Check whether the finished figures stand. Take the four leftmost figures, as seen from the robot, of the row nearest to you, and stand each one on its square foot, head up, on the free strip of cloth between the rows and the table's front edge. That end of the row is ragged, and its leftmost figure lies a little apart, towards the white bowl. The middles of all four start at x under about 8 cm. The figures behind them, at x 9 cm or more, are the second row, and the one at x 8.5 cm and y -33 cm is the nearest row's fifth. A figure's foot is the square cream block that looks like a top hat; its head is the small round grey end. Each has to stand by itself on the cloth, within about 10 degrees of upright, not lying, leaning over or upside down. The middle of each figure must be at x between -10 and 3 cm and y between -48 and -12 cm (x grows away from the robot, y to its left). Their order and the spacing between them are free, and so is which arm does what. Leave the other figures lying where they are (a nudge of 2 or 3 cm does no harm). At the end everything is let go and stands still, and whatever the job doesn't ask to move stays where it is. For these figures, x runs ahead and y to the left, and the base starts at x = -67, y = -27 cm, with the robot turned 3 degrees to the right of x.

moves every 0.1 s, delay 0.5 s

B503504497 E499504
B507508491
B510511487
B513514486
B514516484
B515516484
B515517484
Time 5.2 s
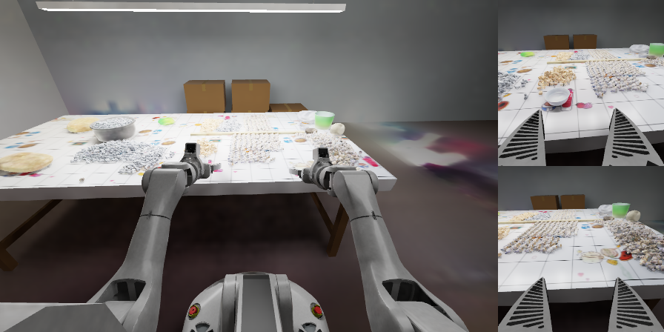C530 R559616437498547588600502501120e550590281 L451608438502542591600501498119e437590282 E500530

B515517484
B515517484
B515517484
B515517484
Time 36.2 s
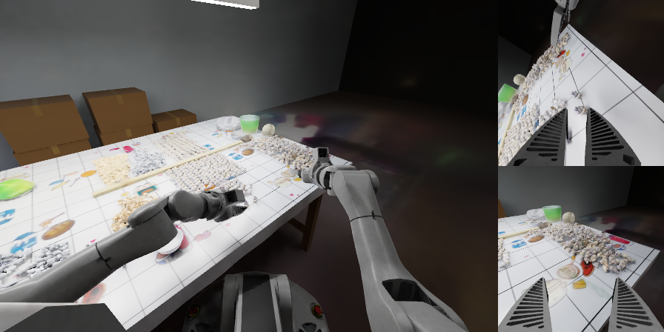C531 R561617437499547588600502500120e551591281 L494626397544557570518571432033e398571277 E500530

L481500515518539537500
L487501513518540535500
L493503510517542534500
L497502508514537528500
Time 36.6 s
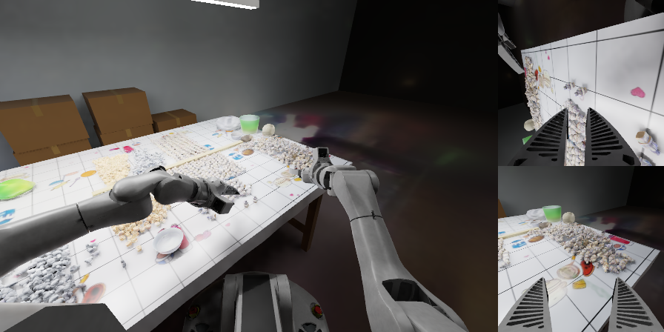C531 R561617437499547588600502500120e551591281 L485624400544564563443574464033e390551287 E500530

L500499507511531523500
L502497505508521515500
L502494505506513509500
L501495503503506504500
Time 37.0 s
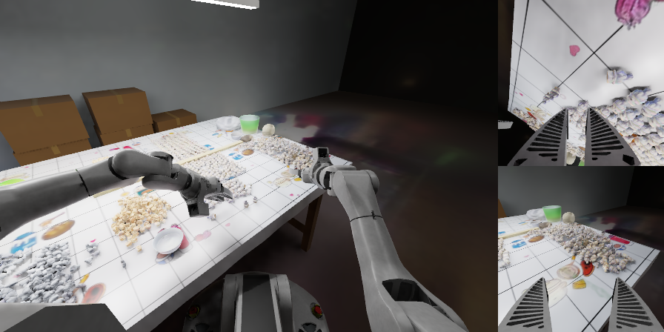C531 R561617437499547588600502500120e551591281 L478629404542572556409534525033e391541295 E500530

L502496502
L501497502
L500498502
L499497502
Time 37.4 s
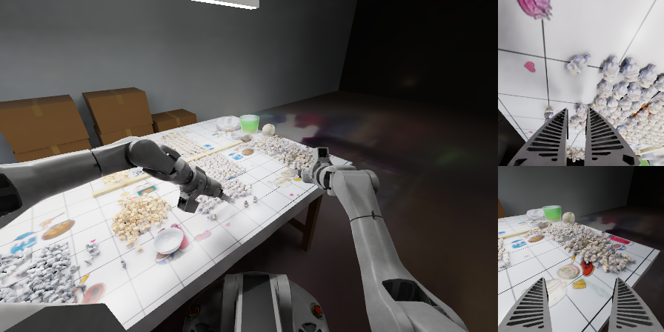C531 R561617437499547588600502500120e551591281 L477631405541576550421503561033e395536302 E500530

L499497502
L499498501
hold
hold
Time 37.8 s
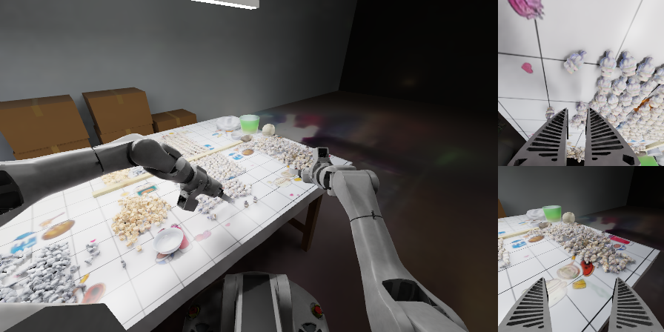C531 R561617437499547588600502500120e551591281 L478630405541577549423500564033e395535302 E500530

L501503502
L503507503
L506510504
L507511504
L507511504
L506510504
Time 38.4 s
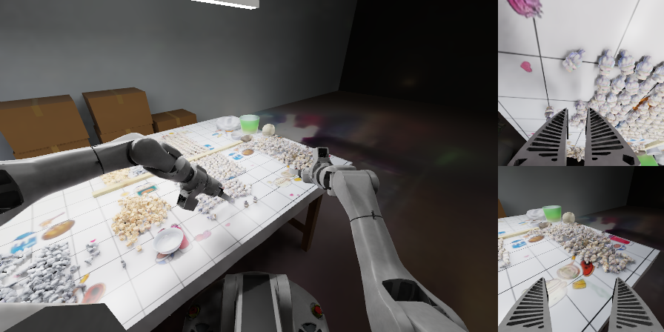C531 R561617437499547588600502500120e551591281 L478630406541577550423500564033e396535303 E500530

L506508503
L505507502
L503504502
L502502502500501499500
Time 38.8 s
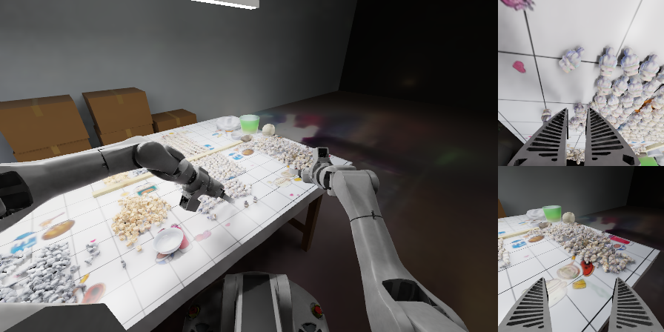C531 R561617437499547588600502500120e551591281 L479633408541577550423500564033e397536304 E500530

L503501503500502499500
L504501504
L505499506501502500500
L505499505500503500500
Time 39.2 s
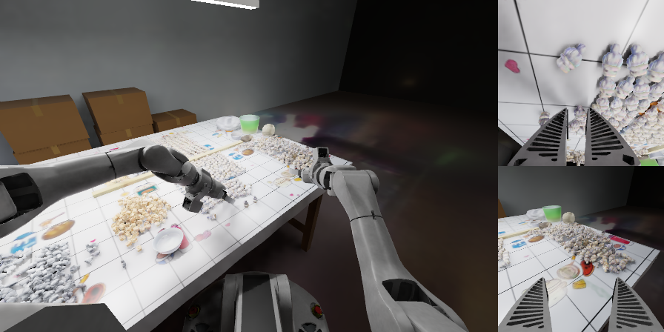C531 R561617437499547588600502500120e551591281 L480635409541577550423500564033e399537306 E500530

L505498505
L505498505501502500500
L504499503
L502499502
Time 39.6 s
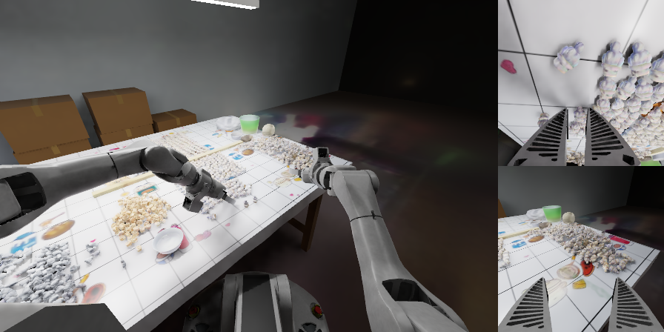C531 R561617437499547588600502500120e551591281 L481636410542577548424500565033e400538307 E500530

L502499501500500499495
L501499501500500499495
L501499501500500500494
L502499501500500500494
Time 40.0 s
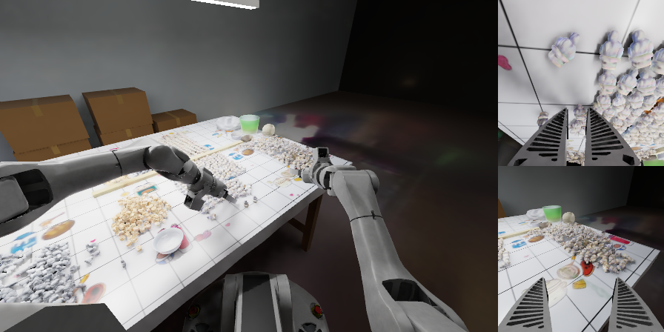C531 R561617437499547588600502500120e551591281 L482636411543577547426500568033e402537308 E500530

L501500500500500500494
L500501500500500500494
L499501500500500500494
L500501500500500500494
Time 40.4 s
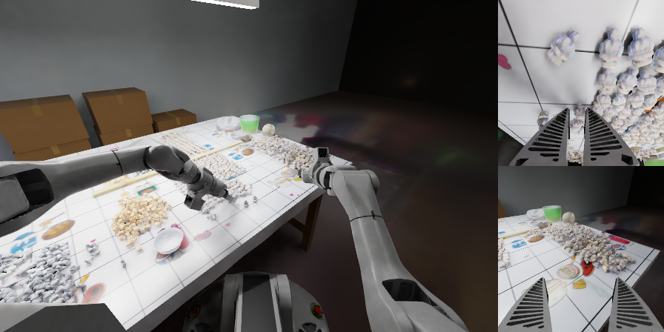C531 R561617437499547588600502500120e551591281 L482636412544577547427500568027e402537308 E500530

L500501500500500500495
L500501499500500500495
L500501499500500500507
L500500500
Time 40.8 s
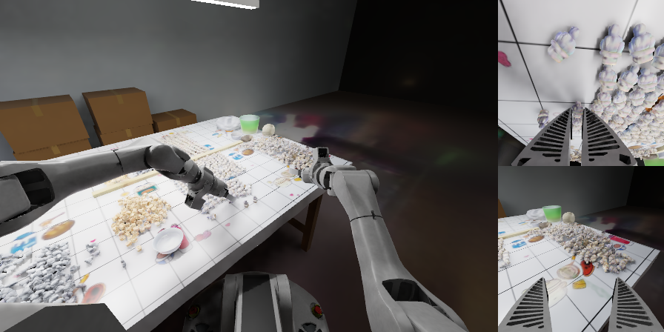C531 R561617437499547588600502500120e551591281 L483636412544576547427500568019e402537308 E500530

L500500500
hold
L500499500
L500498500
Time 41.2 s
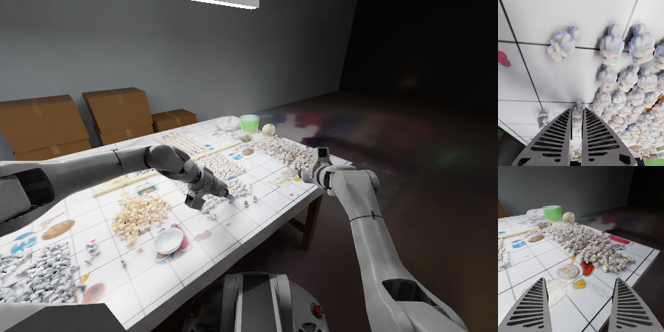C531 R561617437499547588600502500120e551591281 L483636412544576547427500568019e402537308 E500530

L500495499
L500493499
L500488499498494496500
L501484500496488492500
L500487495491477484500
L501489491487469478500
L500495486483463473500
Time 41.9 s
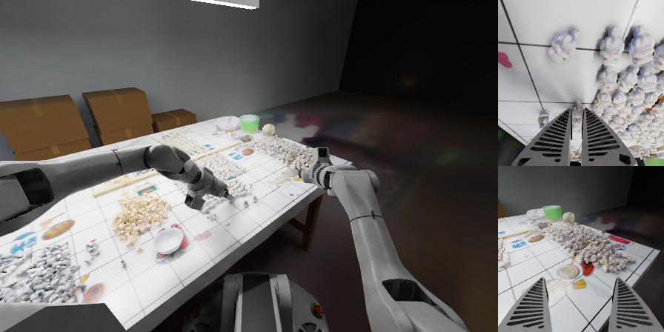C531 R561617437499547588600502500120e551591281 L483636411544577547427500568019e402537308 E500530

L501497483481460468500
L501502481481459466500
L501506479480458465500
L503509477480460463500
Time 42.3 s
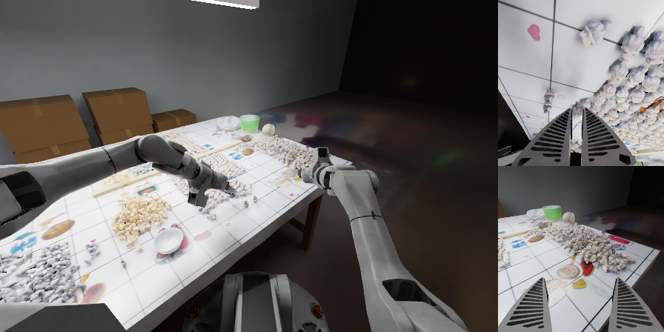C531 R561617437499547588600502500120e551591281 L484628411545573552414519547019e399539304 E500530

L504511477480461462500
L505514477479462461500
L507514477480463459500
L507517479480464458500
